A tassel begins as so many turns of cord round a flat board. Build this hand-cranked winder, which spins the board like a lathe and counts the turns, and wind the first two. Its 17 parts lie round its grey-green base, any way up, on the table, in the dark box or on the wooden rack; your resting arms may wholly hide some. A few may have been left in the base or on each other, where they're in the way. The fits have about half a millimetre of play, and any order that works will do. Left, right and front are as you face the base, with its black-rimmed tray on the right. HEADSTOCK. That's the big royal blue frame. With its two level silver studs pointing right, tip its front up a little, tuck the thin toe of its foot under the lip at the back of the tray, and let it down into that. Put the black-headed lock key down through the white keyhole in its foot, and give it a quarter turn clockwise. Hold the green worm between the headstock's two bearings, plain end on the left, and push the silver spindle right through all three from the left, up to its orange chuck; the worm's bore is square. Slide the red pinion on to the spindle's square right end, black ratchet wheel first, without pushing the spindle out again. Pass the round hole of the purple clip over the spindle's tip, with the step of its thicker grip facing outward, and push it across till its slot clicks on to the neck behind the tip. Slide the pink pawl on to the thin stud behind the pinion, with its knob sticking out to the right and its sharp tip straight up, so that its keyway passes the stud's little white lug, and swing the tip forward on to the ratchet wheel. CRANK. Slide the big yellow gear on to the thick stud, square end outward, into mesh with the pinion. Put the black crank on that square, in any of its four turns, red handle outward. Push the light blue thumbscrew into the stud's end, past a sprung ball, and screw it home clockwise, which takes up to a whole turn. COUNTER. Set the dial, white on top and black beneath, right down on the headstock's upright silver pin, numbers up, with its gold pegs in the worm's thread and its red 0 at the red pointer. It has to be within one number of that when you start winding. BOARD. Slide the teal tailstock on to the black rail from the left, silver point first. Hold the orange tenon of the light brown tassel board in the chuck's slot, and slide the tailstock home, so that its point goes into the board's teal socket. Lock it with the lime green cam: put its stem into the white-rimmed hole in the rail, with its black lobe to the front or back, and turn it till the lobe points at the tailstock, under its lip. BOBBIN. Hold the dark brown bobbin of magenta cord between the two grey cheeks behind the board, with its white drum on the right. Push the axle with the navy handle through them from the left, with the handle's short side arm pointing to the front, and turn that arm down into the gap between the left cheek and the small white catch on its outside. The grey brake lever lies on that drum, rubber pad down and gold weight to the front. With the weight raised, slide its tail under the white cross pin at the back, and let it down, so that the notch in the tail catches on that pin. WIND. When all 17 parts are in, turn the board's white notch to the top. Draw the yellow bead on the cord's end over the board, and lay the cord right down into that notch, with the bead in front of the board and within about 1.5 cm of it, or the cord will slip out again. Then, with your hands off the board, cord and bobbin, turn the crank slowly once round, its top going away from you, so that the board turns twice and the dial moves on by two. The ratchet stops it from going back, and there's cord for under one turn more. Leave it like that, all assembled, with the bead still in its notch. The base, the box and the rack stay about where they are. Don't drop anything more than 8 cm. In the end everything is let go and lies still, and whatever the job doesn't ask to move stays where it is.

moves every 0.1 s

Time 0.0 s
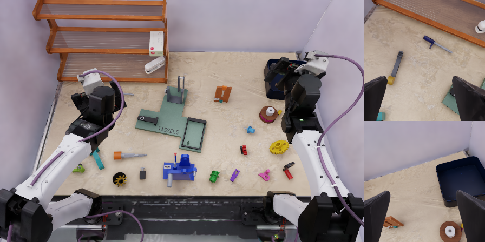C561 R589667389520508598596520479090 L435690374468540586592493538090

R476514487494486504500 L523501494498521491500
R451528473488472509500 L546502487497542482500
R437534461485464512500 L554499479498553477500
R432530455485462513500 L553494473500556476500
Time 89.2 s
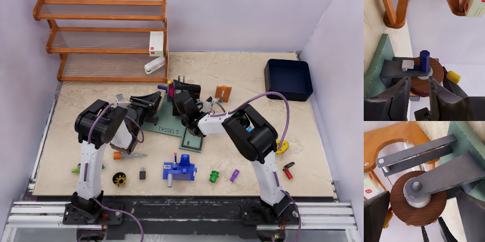C561 R499725407494538592493592462089 L480724402530504595500400504026

R503492489 L500492500503500499500
R501486487 L500492500503500499500
R501485485 L500492500503500499500
R501485484 L500492500503500499500
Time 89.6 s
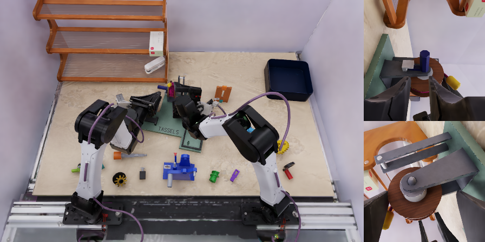C561 R499724404493537592492592462090 L480724402530504595500400504026

R501485485 L500492500503500499500
R502486486 L500492500503500499500
R502486487 L500493500503500499500
R503485487 L500493500503500499500
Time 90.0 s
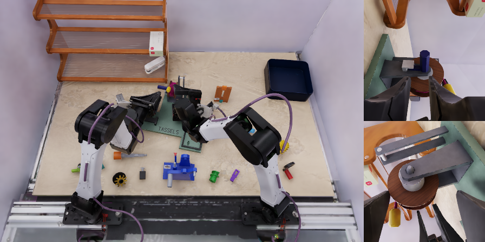C561 R499724401493538592492592462090 L480724402530504595500400504026

R503485489 L500493500503500499500
R503485492 L500492500503500499500
R502484495 L500493500503500498500
R502484497 L500493500503500498500
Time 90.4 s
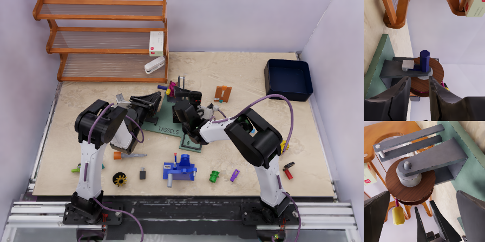C561 R499724399493538592493592461090 L480724402530504595500400504026

R502484498 L500493500503500498500
R502484498 L500493500503500498500
R502484498 L500493500503500498500
R501484498 L500493500503500498500
R500487499 L500492500503500498500
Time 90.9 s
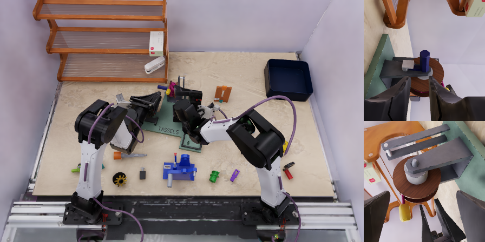C561 R499721399494537593493592462090 L480724402530504595500400504026

R500493499 L500493500503500498500
L500493500503500498500
R500503500 L500493500503500498500
R499503500 L500493500503500498500
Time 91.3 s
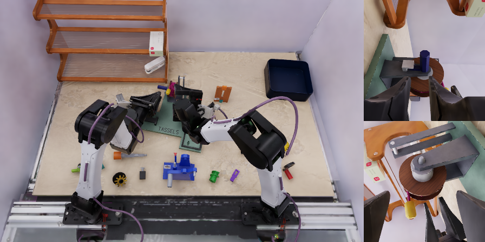C561 R500719399495536593492593463090 L480724402530504595500400504026

R499502500 L500493500503500499500
R499502500 L500493500503500499500
L500493500503500499500
L500493500503500499500
R499502500 L500493500503500499500
L500493500503500499500
L500493500503500499500
R510491486506485485500 L479500497501499519514
R521480471512471471500 L459507493498497540514
R535469459516462463500 L440506486497496552511
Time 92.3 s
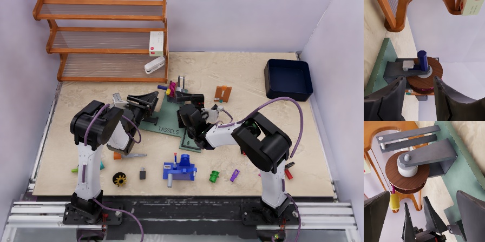C561 R504723391488539591512592462090 L474720400528502596513401498039

R538448462521459465500 L429510484493494557500
R538441464524457469500 L429532473484495559500
R537452459522456467500 L431556464474496559500
R538468451518455465500 L434570453469497557500
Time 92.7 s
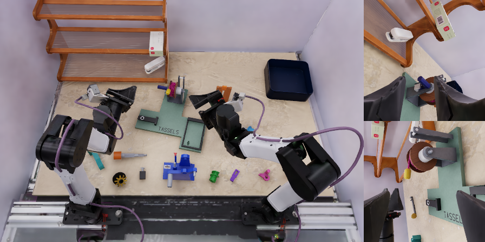C561 R520707380467529590546588489090 L452708396515501599556418493040

R538479446515454463500 L435572446466498555500
R539484441513453463500 L440574438465500552500
R539489437511453463500 L443575433463502550500
R544480449512462466500 L448578427462503548500
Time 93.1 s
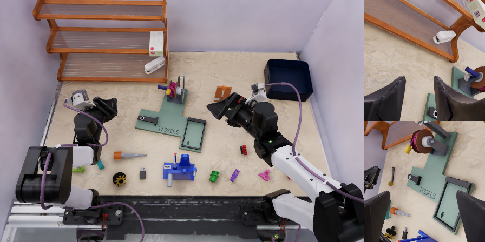C561 R537696367448528580570569521090 L433710384503513599587451504040

R547465463515471471500 L452581423460504546500
R530467479513479481500 L457578423462503539500
R512479485509483488500 L460571426465501533500
R495498487502486494500 L475564442468501521500
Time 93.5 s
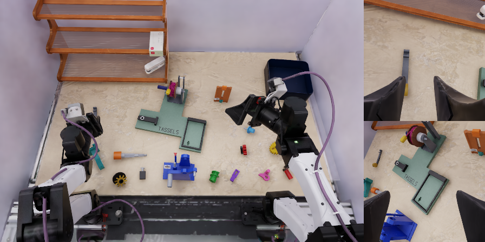C561 R548687362443530576577551538090 L419716369490522597598487513040

R492504491499489497500 L489559457471502511500
R495498496501493498500 L501558470472503504500
R496496499502494499500 L504558473473502500500
R497494500502496500500 L503555474474501498500
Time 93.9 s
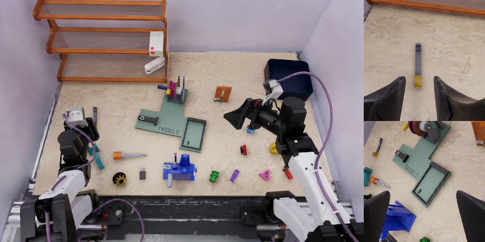C561 R547689360438533572576550542090 L417717366489524596599497512040

R498492501502497500500 L503553474475500497500
R499493501 L504551475476500497500
R500495501 L503545477478500497500
L503538480481500497500
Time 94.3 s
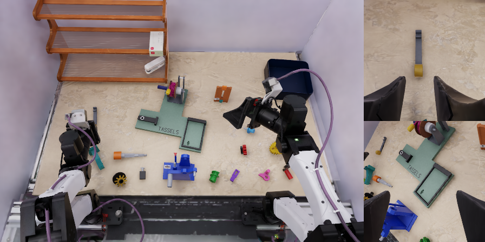C561 R546687360436531570574549546090 L417723364489533594599498512040

L503531483484500497500
R501501501 L502525486487499497500
R501501501 L502520488490499497500
L501515491492499498500
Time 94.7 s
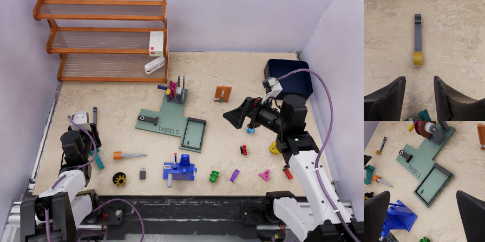C561 R546687360436531570574549546090 L417728361490541591599498512040

L501511493494499498500
L500507495496499499500
L500503498
hold
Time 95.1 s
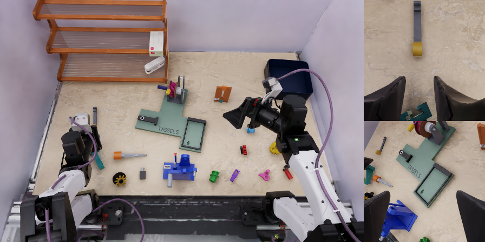C561 R546687360436531570574549546090 L418731359490546588599498512040

L499497502
L500496502
L500497502
L500496502
L500496502
L500496502
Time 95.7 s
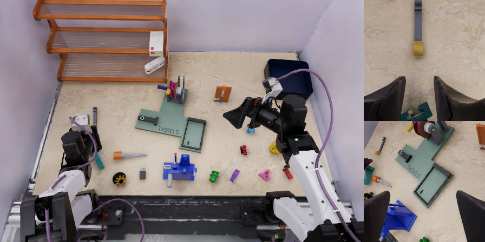C561 R546687360437531571575549545090 L418731359490546588599498513040

L500497502
L500497502
L497497515503500501500
L494497526503499502500
L492496533504499503500
L493497533504499503500
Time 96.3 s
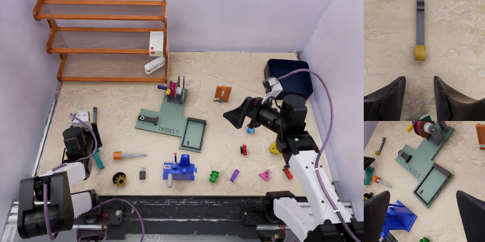C561 R546687360437531571575549545090 L416734363489549586599498514040

L495494529506500503500
L498495525505500502500
L499499520503501501500
L500499516503501501500
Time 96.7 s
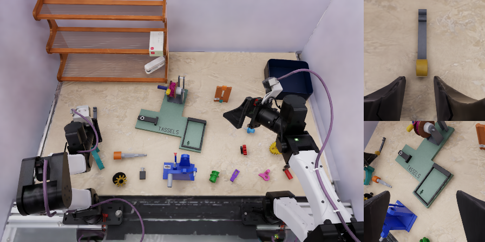C561 R546687360437531571575549545090 L415735369487548587599499515040

L500499514
L500501513502501501500
L501501513501501501500
L501501513
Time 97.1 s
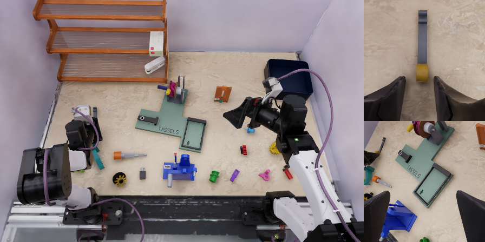C561 R546687360437531571575549545090 L415737371487549586599499515040

L501500511
L501499508
L501497507
L501496506
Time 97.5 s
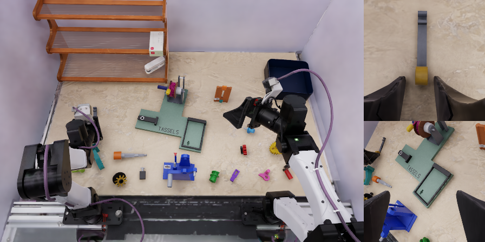C561 R546687360437531571575549545090 L415738371487549586599499515040

L501496506
L501496506
L502497505
L502499504
